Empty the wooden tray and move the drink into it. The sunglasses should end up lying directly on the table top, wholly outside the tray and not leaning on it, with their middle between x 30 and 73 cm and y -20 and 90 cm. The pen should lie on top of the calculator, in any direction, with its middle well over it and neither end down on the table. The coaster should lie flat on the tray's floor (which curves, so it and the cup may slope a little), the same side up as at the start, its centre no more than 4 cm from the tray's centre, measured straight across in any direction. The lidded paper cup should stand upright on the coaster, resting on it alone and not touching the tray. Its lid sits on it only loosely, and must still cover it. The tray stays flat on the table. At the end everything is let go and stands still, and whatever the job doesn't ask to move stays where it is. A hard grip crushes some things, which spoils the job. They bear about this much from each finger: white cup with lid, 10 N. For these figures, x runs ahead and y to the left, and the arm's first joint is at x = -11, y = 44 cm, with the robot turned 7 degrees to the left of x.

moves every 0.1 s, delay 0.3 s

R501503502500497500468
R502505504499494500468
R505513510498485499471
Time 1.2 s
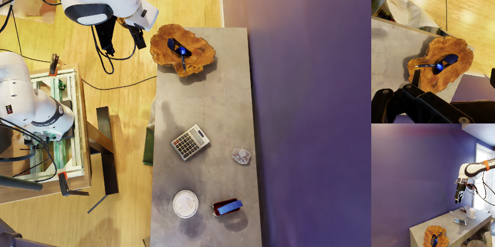C573 R458704389501597525466477591088e345628333

R509520515497477498481
R514527521496468498491
R519532525495462497500
R522534527495459497500
R525535528495458497500
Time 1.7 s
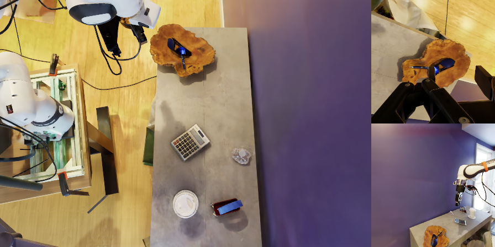C573 R458709392497597523450478584056e349627335

R525534528495457497500
R526534528495456497500
R526533528495456496500
R526533529496456495500
R525533529497457495500
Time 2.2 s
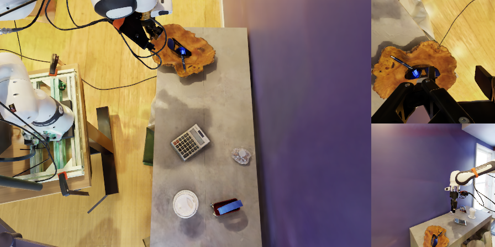C573 R463724402490599514411485544056e366627342

R524533529497457495500
R524533529498456495500
R525533529498456494500
R525534530499456494500
R525534530499456494500
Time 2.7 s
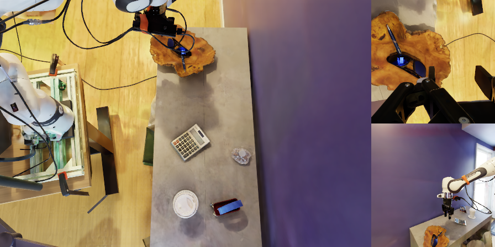C573 R470737412490599505401491492056e380630350

R524533530500457494500
R523533529500458494500
R521528526500463495500
R519524523500467495500
R517516518500476496500
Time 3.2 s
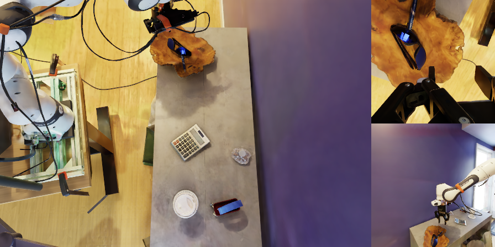C573 R476750422496600501418497442056e389635357

R514510514500482497500
R511504509500489498500
R509500506500493498500
R507498504500496498500
R506498504500497498500
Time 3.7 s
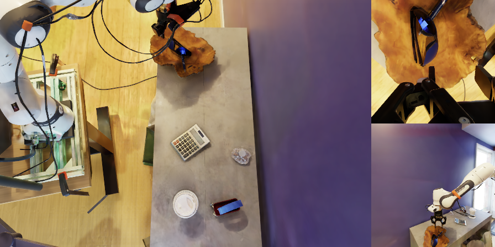C573 R479757427498600500435499424056e395638361

R506498503
R505498503
R504498503
R503499502
R502500501
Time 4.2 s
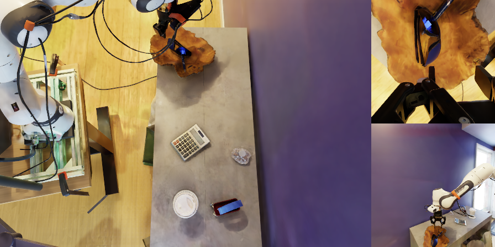C573 R480757427499600500437500422056e395638361

hold
hold
hold
hold
hold
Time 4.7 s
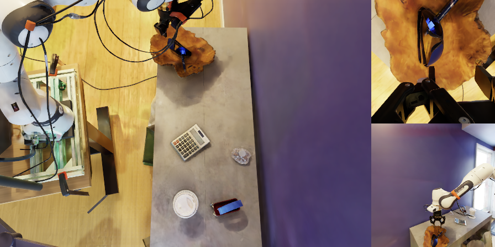C573 R480756428500600500438500422056e396639362

R501505500
R502511499
R505528499500499500500
R508542498
R511557496500498500500
R513566494500497501500
R512565494
R511561495
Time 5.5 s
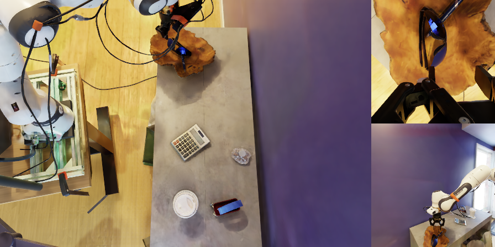C573 R482765429500600500439501421056e400642364

R509549497
R507538499
R506526499
R505518499
R505509498
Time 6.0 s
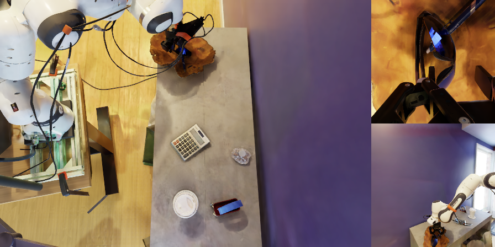C573 R484789427499600501441500420056e410651368

R504504498
R504501497499500499460
R503499497499500499460
R502499496499500499460
R502500496499501499460
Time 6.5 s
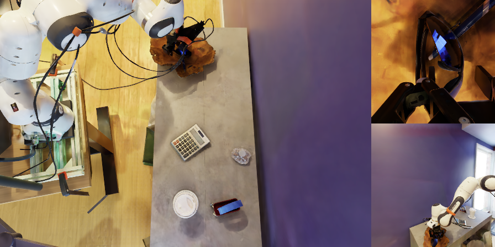C573 R485793428499600501441500419053e412654370

R501500497499501500468
R500500498499501500478
R499500500500501500488
R499500501500500500495
R499500501500500500495
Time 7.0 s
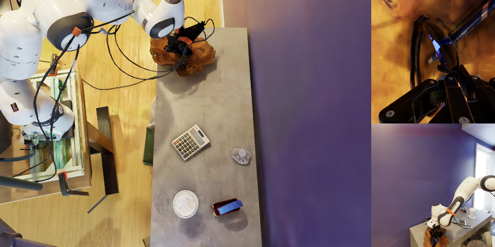C573 R486793427500600500441500419005e412654370

R499500500500501500495
hold
hold
hold
hold
hold
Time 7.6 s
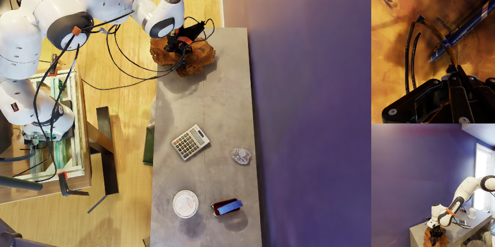C573 R486793427500600500441500419004e412654370

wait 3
R499492500
R499485500
R503468498500502500495
R506452496500503500495
R518448486500511501495
R528450477500517502495
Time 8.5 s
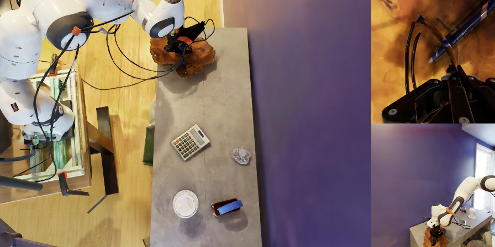C573 R486791427501600500440501420004e412653369

R541463468500525502495
R550476464500529502495
R555488463501532503495
R557496466501533503495
R560502469501533503495
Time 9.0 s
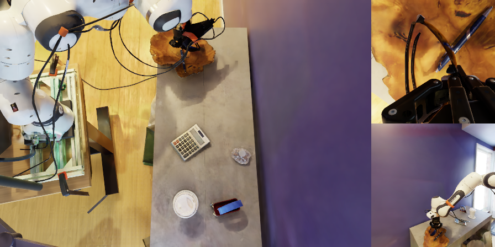C573 R498775419503600500424502435004e410651366

R561506471501533503495
R562511472501533503495
R563514472502533503495
R561524473502531503495
R559532475502529502495
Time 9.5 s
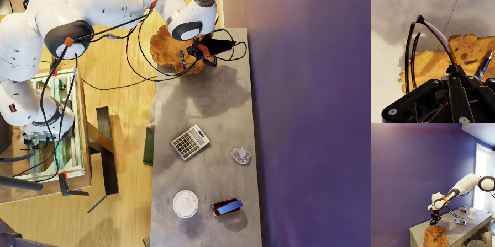C573 R519774404502600499404502472004e418658364

R548542482501523502495
R538549488501518502495
R524549497502511502495
R514545501502506502495
R509533503502503502495
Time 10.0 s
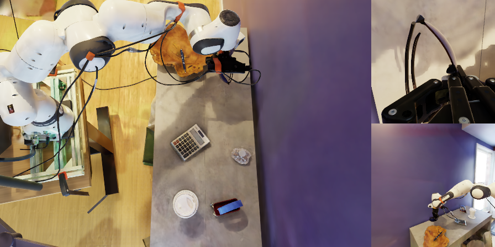C573 R537784394502600499400502506004e428673364

R508522503
R508511503
R507504502
R505501501
R504501500
